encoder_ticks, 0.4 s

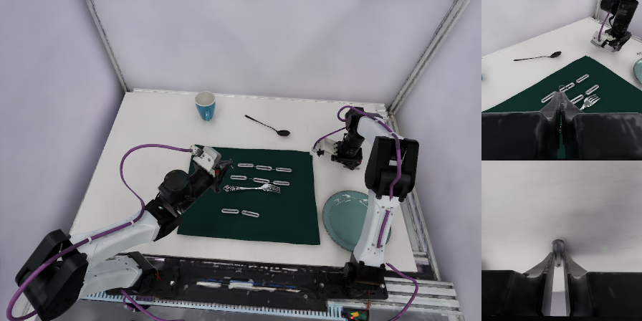R joints -6 130 99 -59 1 -86, 421 -385 13, 0 -1 -100, 99 -16 0, 12. L joints -40 64 26 38 -1 1, 289 64 220, 77 -64 -2, -64 -77 0, 1. Camera -162 28 930, 55 0 -84, 1 -100 1
1975,3523,3171,1375,2062,1064,12,1589,2777,2340,2476,2036,2054,1

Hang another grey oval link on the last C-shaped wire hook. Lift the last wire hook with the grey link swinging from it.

1975,3528,3178,1363,2057,1065,5,1589,2777,2340,2476,2036,2054,0
